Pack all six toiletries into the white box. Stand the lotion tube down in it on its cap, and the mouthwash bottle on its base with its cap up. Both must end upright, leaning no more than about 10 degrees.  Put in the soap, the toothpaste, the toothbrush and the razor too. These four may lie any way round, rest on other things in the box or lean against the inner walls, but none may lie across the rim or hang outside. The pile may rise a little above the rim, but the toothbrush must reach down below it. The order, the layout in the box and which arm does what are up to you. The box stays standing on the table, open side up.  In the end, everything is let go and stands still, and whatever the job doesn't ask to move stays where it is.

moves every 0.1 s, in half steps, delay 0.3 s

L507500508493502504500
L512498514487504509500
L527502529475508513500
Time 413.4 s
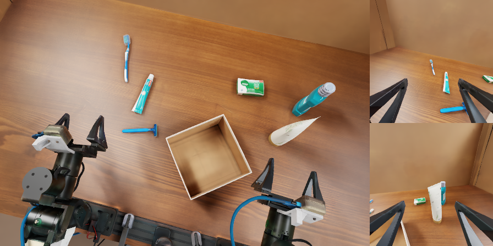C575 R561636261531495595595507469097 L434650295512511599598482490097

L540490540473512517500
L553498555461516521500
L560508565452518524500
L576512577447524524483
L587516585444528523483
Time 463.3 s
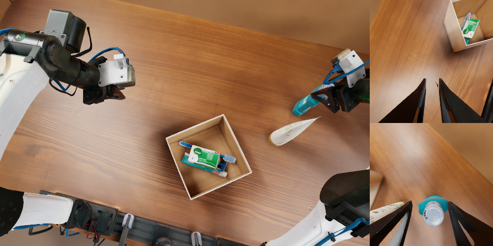C575 R595654316465583544580502560069 L459648309547588505512499401024

R512486493502506499500
R511482492502506499500
R511480492502506499500
R510480493502506499500
R510482493502506499500
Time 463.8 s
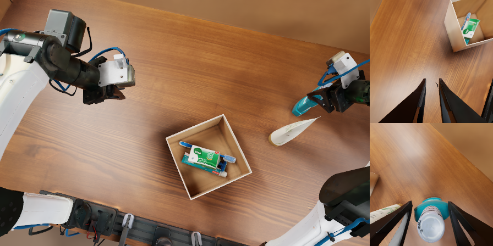C575 R595658317465583544580502560069 L459648309547588505512499401024

R504482495
R501482497
R500482500
R500490500
hold
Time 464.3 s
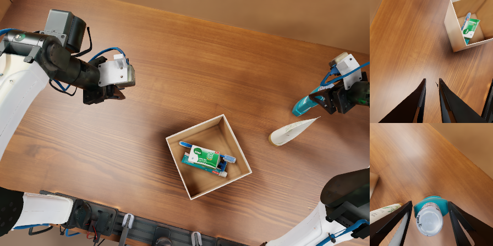C575 R596657316466583545582503558069 L459648309547588505512499401024

hold
hold
hold
hold
R501500502499500498460
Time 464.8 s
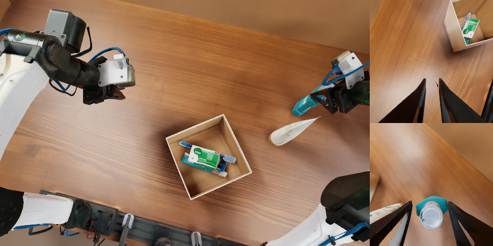C575 R596655316466583545582502557069 L459648309547588505512499401024

R501502502499500498460
R503500501499500498460
R500500500500500500467
R501500502500500500468
R500500500500500500468
R501500502500500500468
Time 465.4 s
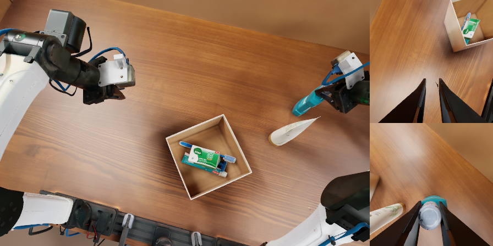C575 R596655316467583546582501557033 L459648309547588505512499401024

R505506504
R507514510
R507480512502500499490
R505448513504500500490
R503428514505504502490
R502420517508508502490
R484420504503520505490
R468424495499530507490
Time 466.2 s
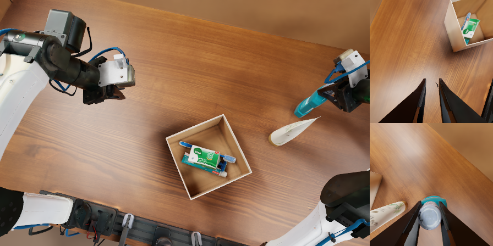C575 R596651315468584544582502557033 L459648309547588505512499401024

R432426484497544506490
R400404479502550504490
R370390466507556501490
R358394457508562502490
R365416444504568503490
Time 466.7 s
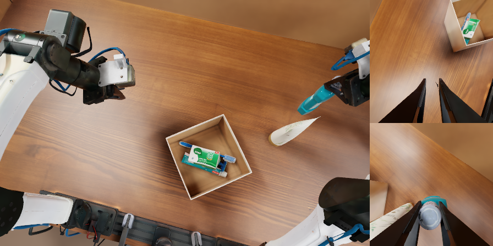C575 R593641315475585546591503542033 L459648309547588505512499401024

R373434437502574504490
R381446435502576504490
R386448437505578504490
R386438441513572507490
R385430447518566508490
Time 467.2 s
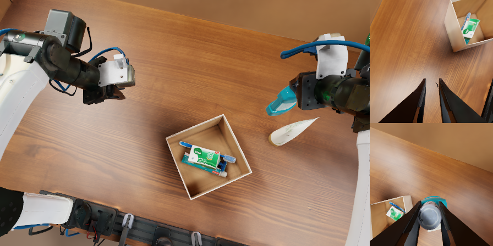C575 R561622305494584554599500511033 L459648309547588505512499401024

R394456460512556505490
R402478474508548502490
R429506486505538497490
R443538492501528493490
R479548495501522490490
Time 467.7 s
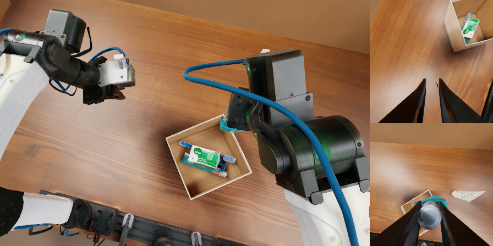C575 R530615291507584553599502483033 L459648309547588505512499401024

R501552497503516489490
R514532504506512490490
R514504501508508493490
R511482503511506494490
R509478504511504496490
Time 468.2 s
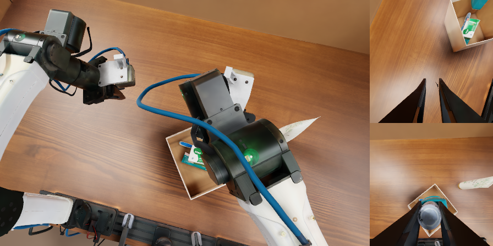C575 R519624288515586549596500472033 L459648309547588505512499401024

R509480504511504496490
R507482505511502494490
R506486503509502495490
R505494502
hold
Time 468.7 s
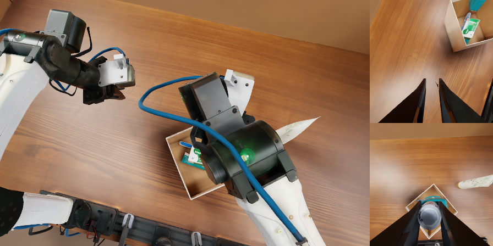C575 R520624288516585551596499470033 L459648309547588505512499401024

hold
hold
hold
hold
hold
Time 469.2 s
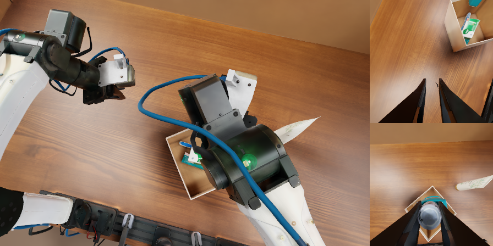C575 R521623288519583553595498469033 L459648309547588505512499401024

R504524507500498504490
R509550513499494507490
R510578506497494506490
R511594499492494502490
R503598494491496500490
R502594495492496502490
R504586495494498501490
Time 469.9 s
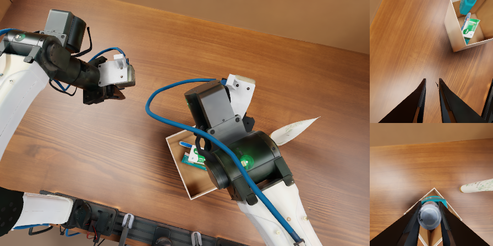C575 R522631290516581556595502470033 L459648309547588505512499401024

R504578495
R500554496498498501490
R494536494
R494516497
R495506498
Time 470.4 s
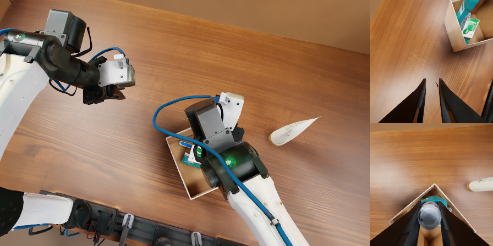C575 R522650289516583554596501471033 L459648309547588505512499401024

R496502500
hold
hold
hold
R498502501500500500540 L504502491499502503500
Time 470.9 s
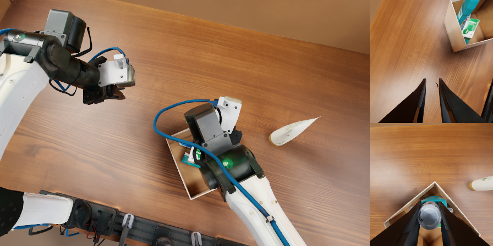C575 R521653289515583554596501471033 L459648309547588505512499401024

R500502500500500500540 L507502480
R490476503508498502533 L530496475495488503500
R481456503512498505500 L556488474491474500500
R482438492509498504500 L596478471493472495500
R486426483506502503500 L618472470496470493500
R494418472505498504500 L643468470497474490500
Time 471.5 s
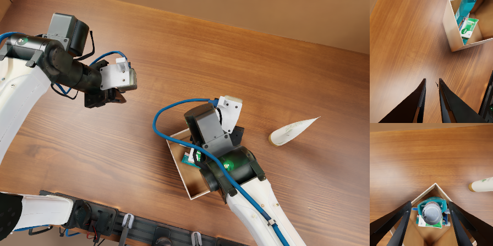C575 R521651289515581557596502472072 L461648306545589504514498401024

R496416468503492505500 L655466475499472489500
R525446454495486503500 L660462477500472488510
R546474446488482502500 L662458480501470486510
R575500437482478501500 L662468476501470486521
R596520430481476499500 L661476474502470487516
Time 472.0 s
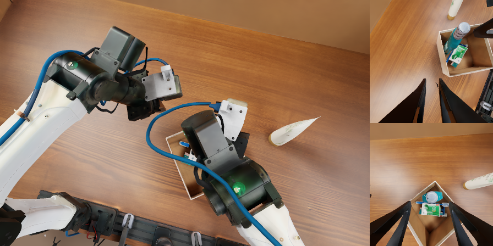C575 R520637282513580559596504474073 L489642298550586510521498402026

R606536427480474497500 L665482472504472486518
R607542428482470496500 L666488474506472485511
R609546432483470493500 L666496471506474485506
R610548434483470493500 L667500468506478485500
R611556437480476497500 L656508472506482485500
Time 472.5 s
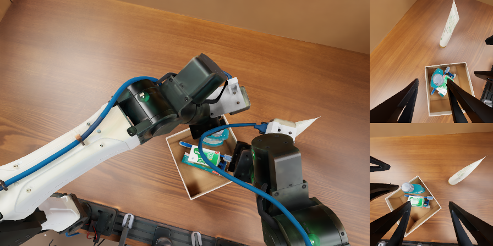C575 R542633269511582557597504476073 L524636289558580517529499404056

R613564441479480503500 L644512476506484485500
R607548449484482504500 L616520492506486490500
R599528460490484503500 L597526502505490493500
R569532464493486508500 L554520520504492495500
R551538468495492512500 L524510535504492495500
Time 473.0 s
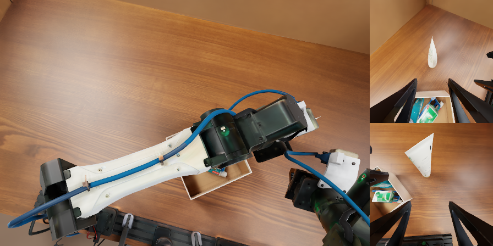C575 R573640254518586548595496470073 L556638280564574522535499406059

R524528485498490513500 L512500530504494495500
R504520498500488512500 L512496523504496495500
R492516507501488511500 L509498520503496496500
R490512507501492511500 L511498519
R492512507502494512500 L510498518
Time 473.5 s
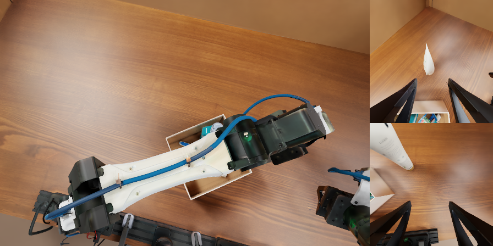C575 R588646245519589542595495469073 L563641280564573524536499407059

R492512507502494512500 L511498517
R491510505503496510500 L510500515
R493506504501496506500 L507504510
R496504500 L504506507
R497504499 L502504504
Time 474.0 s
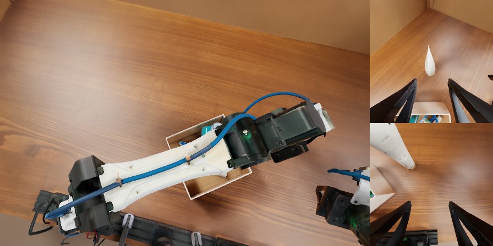C575 R588647246515589543596498472073 L564641281565572525537499407059

hold
hold
hold
hold
L511516528500494500500
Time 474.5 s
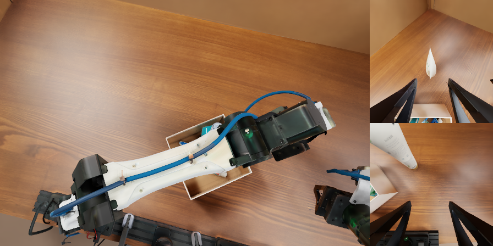C575 R587647246512589544596500473073 L565641282565572526538499407059

L524534557502490499500
L538558561501490502500
L545572549500494504500
L547558506499502503500
L546538475498506501500
L529514473
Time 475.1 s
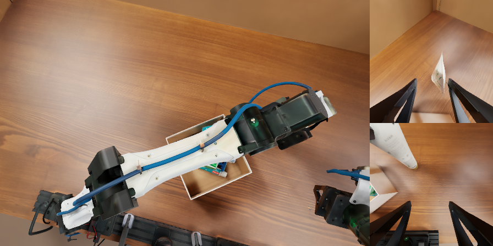C575 R587648246512589544596500473073 L570647291564571530542500409059

L516502475
L507500476
L506502481
L504502482
L504502482
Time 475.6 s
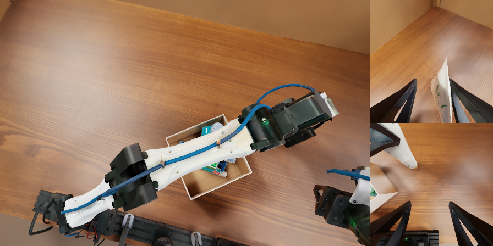C575 R587648246512589544596500473073 L575653292564571529541500409059

L504502482
L503502485
L501502493
hold
hold
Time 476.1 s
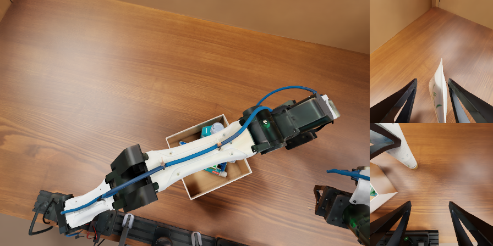C575 R587648246512589543596500473073 L576653290565571529541500409059

hold
L499500503500500500460
L499500503500500500460
L499500503500500500461
L499500503500500500473
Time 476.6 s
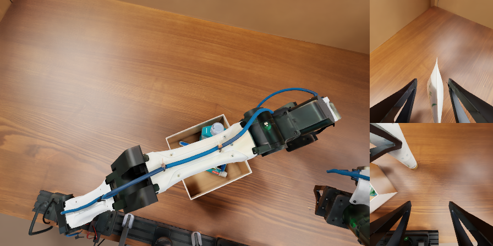C575 R587648246512589543596500473073 L576653289564571528540500409049

L499500503500500500474
L499500503500500500475
L498500501500500500475
L500502500
L497502499
L500468500503500496490
L503434501503500494490
L504414503505500493490
L510398506506500485490
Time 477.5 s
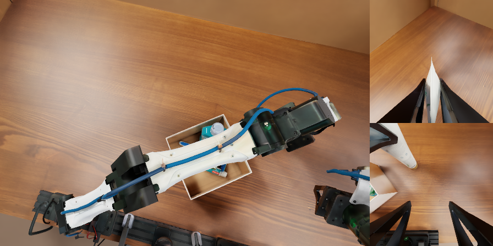C575 R587648246512589543596500473073 L576653289564571528540500409026

L508422507505500488490
L506456503503500496490
L505480502
L508488502
L506478503505500493490
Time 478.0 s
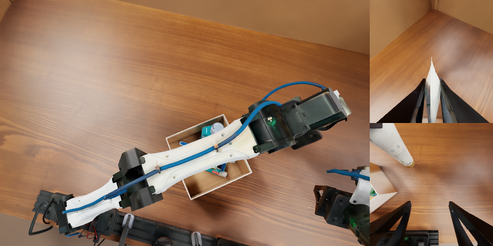C575 R587648246512589543596500473073 L575644289563573528540500409026

L505460502506500490490
L503460501504500491490
L497456499504500491490
L498458501504500491490
L496460500503500494490
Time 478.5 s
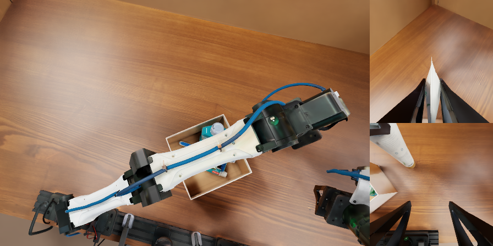C575 R587648246512589543596500473073 L576648290561574527540500409026

L496462500502500495490
L497472499
L503480501502500495490
L503490501
L502496499
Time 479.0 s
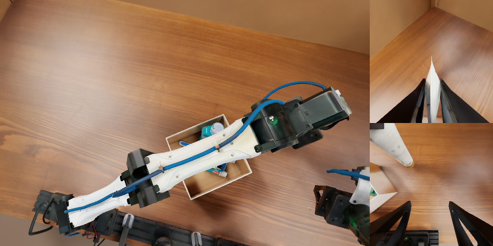C575 R587648246512589543596500473073 L575645289562573528541500409026

hold
hold
hold
hold
L500506500
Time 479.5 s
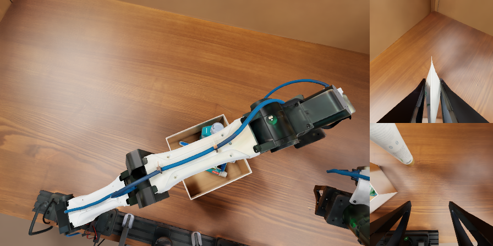C575 R587648246512589543596500473073 L576642290564572528541500409026

L500508500
L500510500
L500510500
L486480487500508500490
L471448472502514499490
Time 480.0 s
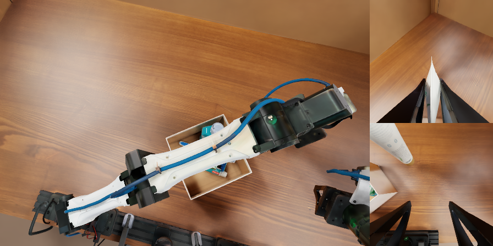C575 R587648246512589543596500473073 L576641290564571528541500409026

L442414456503518496490
L425382445504520491490
L409378420503526489490
L403390398503530489490
L393426395500530496490
L386456400500530500490
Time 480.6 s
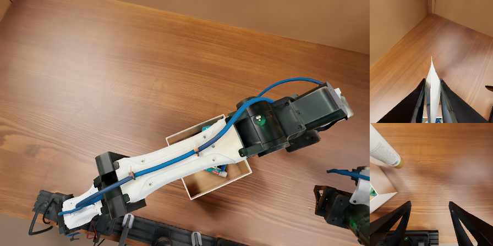C575 R587648246512589543596500473073 L566630285566571526536501407026

L378482414497528504490
L371496422498524508490
L373506421498524508490
L376512422498522508490
L393524429496522509490
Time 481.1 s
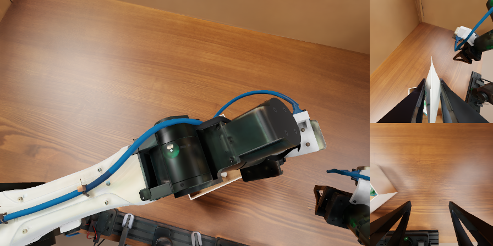C575 R587648246512589543596500473073 L541611268572567518522502403026

L407532437496520509490
L436552453496516509490
L456568460494514510490
L484580488494504510490
L505582513494496510490
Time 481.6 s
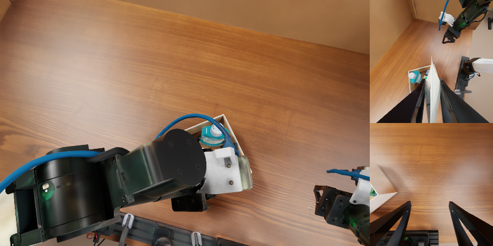C575 R587648246512589543596500473073 L515608256573568512514503401026

L510564515494496510490
L506550506494498510490
L505538504496500509490
L505538504496500509490
L505538504496500509490
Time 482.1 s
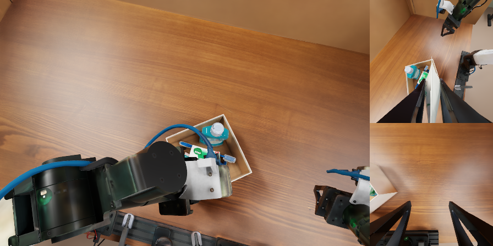C575 R587648246512589543596500473073 L511616254572569511513502401026

L505538504496500509490
L506534503495500507490
L505526502497500506490
L504514500
L502504499
hold
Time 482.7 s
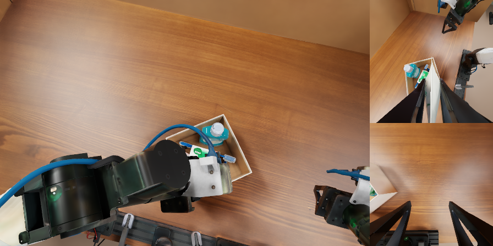C575 R587648246512589543596500473073 L511619255570571511513502401026

hold
hold
hold
hold
hold
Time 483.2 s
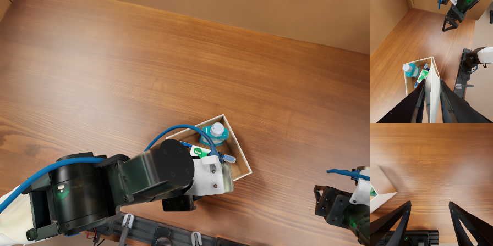C575 R587648246512589543596500473073 L511620255569572510513501401026

L504524503499496498490
L506546503499492498490
L501576502498492501490
L493584499499494503490
L487584509502492499490
L483578518504490498490
L485582515501494502490
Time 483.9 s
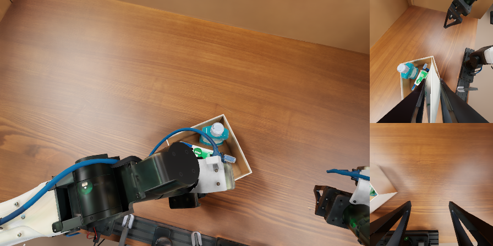C575 R587648246512589543596500473073 L514631255569572510514500401026

L489586506498498505490
L496552489501504502490
L499524478503508496490
L500502479503508494490
L500492484504506495490
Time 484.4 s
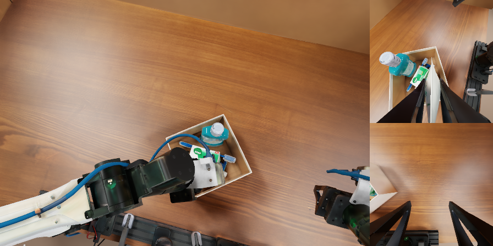C575 R587648246512589543596500473073 L512649257568573511517499401026

L499490485503506496490
L500490487503504496490
L500490487
L500490487
L500490491
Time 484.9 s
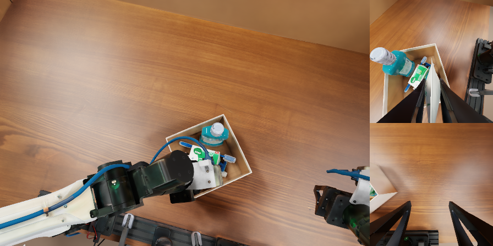C575 R587648246512589543596500473073 L512652256568572511516499401026

L499492498
L500494500
hold
hold
hold
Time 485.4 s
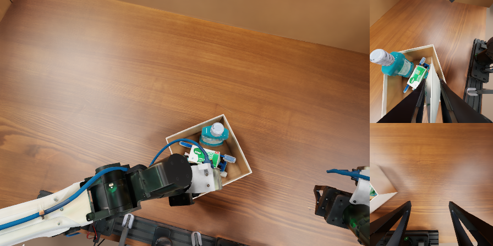C575 R587648246512589543596500473073 L512651255569571510515500401026

hold
L499500503501500502540
L499500503501500502540
L499500503501500502532
L501504502
L501504502
L501504502
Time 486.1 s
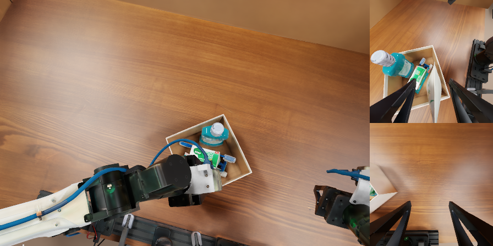C575 R587648246512589543596500473073 L512650254570571510514500401064

L501504502
L501504502
L506478503502500495500
L509450504504500486500
L496436502504500486500
L477432496502500492500
L460418494502500492500
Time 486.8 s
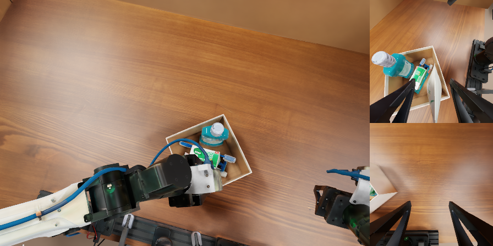C575 R587648246512589543596500473073 L513649255571570510514501401066

L454406495502500492500
L451408495502502492500
L455414493503504489500
L440456490500502496500
L426490486496502502500
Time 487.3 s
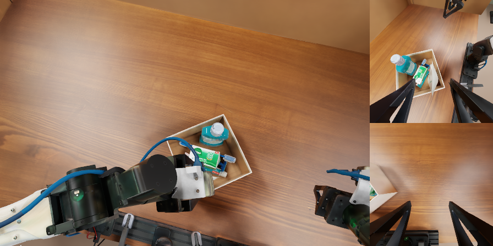C575 R587648246512589543596500473073 L506636253572569511513502401066

L432510492494500506500
L445522496493500508500
L468528495493500508500
L483528493494502506500
L490524494495502503500
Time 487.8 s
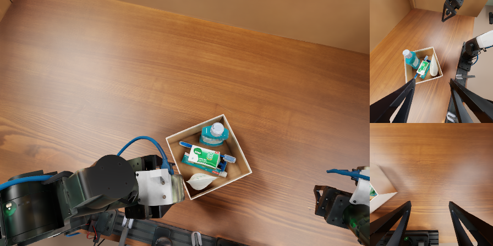C575 R587648246512589543596500473073 L494627252572569512514503401066

L493522495495502503500
L493522495495500503500
L493520495495500503500
L495516496
L496508497
